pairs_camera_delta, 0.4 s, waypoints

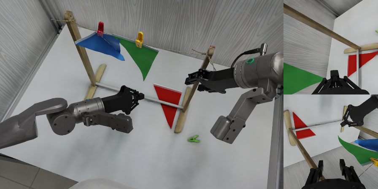R 140 -26 554, -46 8 88, -84 -36 -41, 38. L 1 5 685, 84 -22 49, 1 92 40, 0. Camera 897, 0 -40 -92

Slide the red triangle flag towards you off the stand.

R: position x=+11 y=+35 z=+70 rotation rx=+8.2 ry=+0.0 rz=-26.7 grip=+1 | L: position x=+17 y=+16 z=+50 rotation rx=-17.0 ry=-4.0 rz=-7.1
